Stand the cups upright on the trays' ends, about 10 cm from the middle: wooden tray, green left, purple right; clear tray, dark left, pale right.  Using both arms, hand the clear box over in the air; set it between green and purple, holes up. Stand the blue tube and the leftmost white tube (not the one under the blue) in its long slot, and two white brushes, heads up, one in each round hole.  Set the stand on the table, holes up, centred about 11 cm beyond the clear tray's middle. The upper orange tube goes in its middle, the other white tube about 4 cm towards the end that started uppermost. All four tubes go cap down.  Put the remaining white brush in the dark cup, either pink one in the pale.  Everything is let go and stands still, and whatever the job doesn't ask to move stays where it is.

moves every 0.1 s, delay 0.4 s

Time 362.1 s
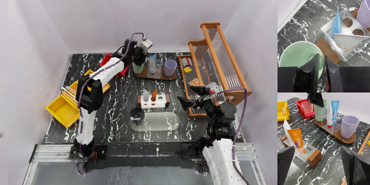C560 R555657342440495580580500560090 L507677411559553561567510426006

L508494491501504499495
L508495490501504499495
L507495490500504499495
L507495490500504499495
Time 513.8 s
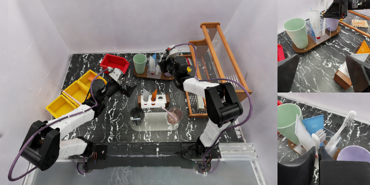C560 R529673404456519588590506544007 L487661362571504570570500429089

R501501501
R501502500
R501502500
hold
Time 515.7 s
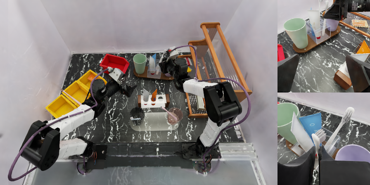C560 R530674405456516588590506544007 L487661362571504570570500429089

R500506499
R500506499
R500506499
R500506499
R500506499
R500506499
R500506499
R500500500500500500494
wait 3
R500499500
R500497500
R500498499499500500494
R499499498498500499494
R499500498
R500500498
R500500498
R499501498
R499500498
R500501498
R500500498
R499501498
R499501498
R499500498
R500500498
R500500498
R499500498
R499500498
R500500498
R500500498
R500500498
R500500498
R500500498
R500500498
R499501498
R500500498
R499501498
R499501498
R500500498
R499500498
R499500498
R500497498
R500494498
R501491497
R501488498499499500494
R501488498
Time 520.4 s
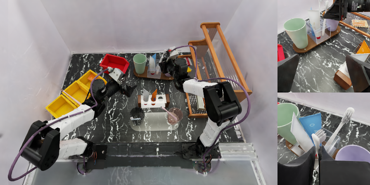C560 R530674405456516588590506544007 L487660362571504570570500429089

R500488500
R500490500
R500492501
R500493501
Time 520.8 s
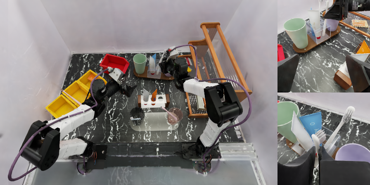C560 R530674404456519588590506544007 L487660362571504570570500429089

R500495501
R500496501
R500497501
R500498501
R500499501
hold
R500500501
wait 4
R500500501502500501514
R500500501502500501507
R499499502501500501505
R499494503
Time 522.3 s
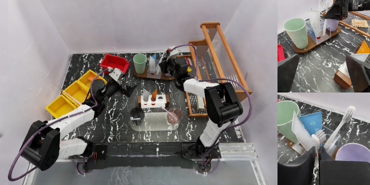C560 R530674404456519588590506544007 L487660362571504570570500429089

R499489503504500501500
R499488503504500501500
R499488503504500501500
R499488503504500501507
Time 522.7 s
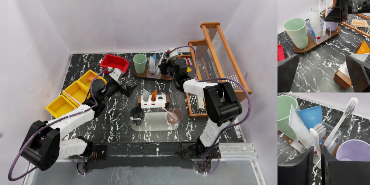C560 R530677404456521587590506544014 L487660362571504570570500429089

R499488503504500501507
R499488503504500501506
R499488503504500501500
R499488503504500501500
R499489503503500501500
R499489503503500501510
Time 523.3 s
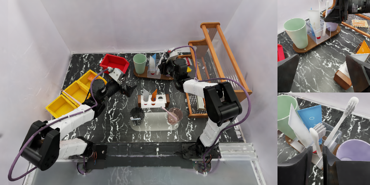C560 R530677404456521587590506544020 L487660362571504570570500429089

R499490503503500501510
R499490502503500501508
R499491502
R499491502
R499492502
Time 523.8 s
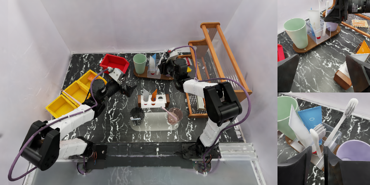C560 R530677404456520587590506544029 L487660362571504570570500429089

R499492502
R499493502
R499493502
R499493502
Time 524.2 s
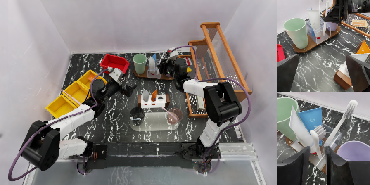C560 R530676404456519588590506544030 L487660362571504570570500429089

R499493502
R500493502
R500493502
R499493502
R499494501
R500494501
R500494501
R500494501
R500494501
R500494501
R500494501
R500494501
R499494501
R499495501
R500495501
R500495501
R500495501
R500495501
R500495501
R499495501
R499495501
R503494494
R507493486
R511491477
R514492470
R517486462
R519481457497499499500
R520477450495500497540
R520477445493502495540
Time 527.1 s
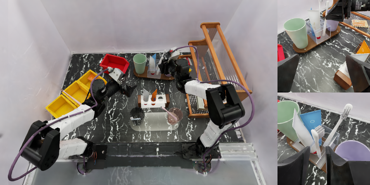C560 R533672400456516588590506543030 L487660362571504570570500429089

R517488446490503493540
R516502449487504491523
R515516458484505491518
R512523465483505491508
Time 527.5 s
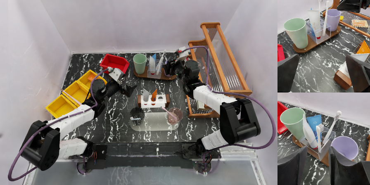C560 R538656389457509590590504543068 L487660362571504570570500429089

R508525473485504492500
R506522478487503493500
R503518486490502494500
R501515491492501495500
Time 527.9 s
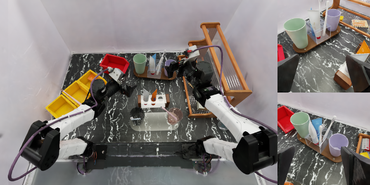C560 R544646375460514591592502540090 L487660362571504570570500429089

R499512495494501497500
R499511496496501497500
R498509497496501498500
R498509497497500498500
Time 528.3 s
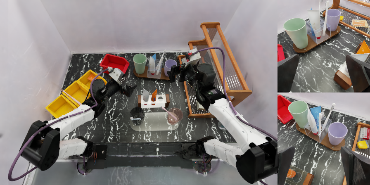C560 R545649371462520590592501538090 L487660362571504570570500429089

R498509497497500498500
R498509497497500498500
R498509497497500498500
R497509497496500498500
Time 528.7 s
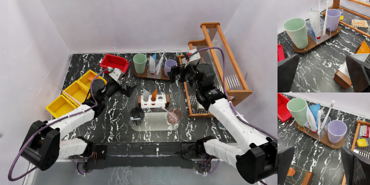C560 R546649371463521590593500538090 L487660362571504570570500429089

R497509497496500498500
R498508497497500498500
R499507498497500499500
R499506498
R499506498
R499506498
R499506498
